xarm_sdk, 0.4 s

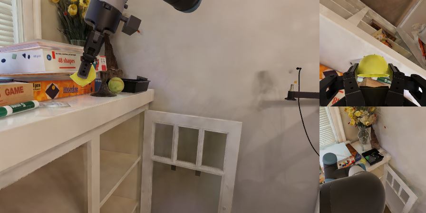R 631 -167 90, 30 9 -95, -32 95 -1, 53. Camera 458 325 103, -2 -98 -18, -100 1 6
arm.set_servo_cartesian([631.3, -167.3, 89.9, -179.3, 18.6, -161.2])
arm.set_gripper_position(529)

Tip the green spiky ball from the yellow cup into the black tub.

arm.set_servo_cartesian([619.3, -76.8, 73.7, -179.9, 21.8, -169.7])
arm.set_gripper_position(128)
